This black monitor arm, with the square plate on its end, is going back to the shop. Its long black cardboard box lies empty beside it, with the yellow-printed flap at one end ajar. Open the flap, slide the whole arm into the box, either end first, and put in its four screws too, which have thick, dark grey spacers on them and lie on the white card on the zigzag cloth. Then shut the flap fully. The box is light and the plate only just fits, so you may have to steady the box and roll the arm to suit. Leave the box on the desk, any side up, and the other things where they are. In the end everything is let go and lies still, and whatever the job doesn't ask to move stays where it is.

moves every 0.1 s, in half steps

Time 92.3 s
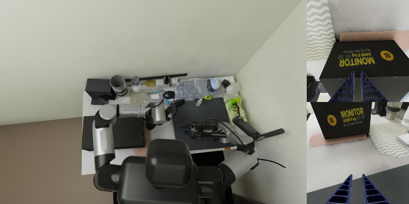C571 R542822310408538514515500599021e612735266 L485800315481598499507500400017e440717304

L492450496502502460520e389458482
L490454499504502464514
L492468494502500472513
L496478494501502480507
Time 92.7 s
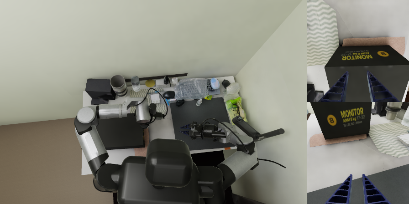C571 R542822310408538514515500599021e612735266 L483792315505600501506500400038e422711300

L500490496499502490500
hold
hold
hold
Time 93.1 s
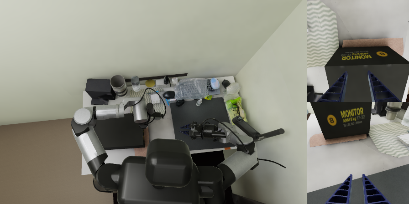C571 R542822310408538514515500599021e612735266 L483791315507600501506500400039e419710299

hold
hold
hold
hold
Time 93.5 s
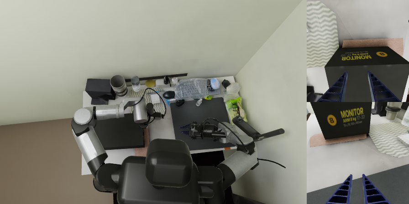C571 R542822310408538514515500599021e612735266 L483791315508600501506500400039e419710299

hold
hold
hold
hold
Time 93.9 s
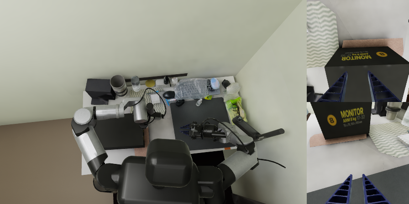C571 R542822310408538514515500599021e612735266 L483791314508600501506500400039e419710299

hold
hold
hold
hold
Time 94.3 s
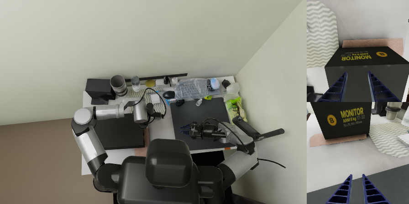C571 R542822310408538514515500599021e612735266 L483791314508600500506500400039e419710299

done
